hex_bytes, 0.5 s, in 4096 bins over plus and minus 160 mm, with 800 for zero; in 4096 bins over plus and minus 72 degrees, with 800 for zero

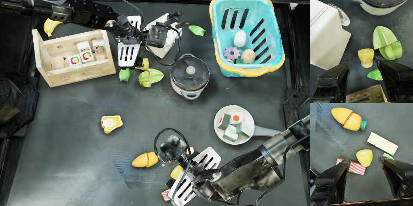R 76 774 114, -30 92 26, 69 2 73, 56. L -27 772 461, 37 93 7, -12 12 -99, 48. Camera 826, 1 93 37, 100 -2 0

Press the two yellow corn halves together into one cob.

7617FE90D7F97FC8011B47DE7F39107FE7FD8003BA
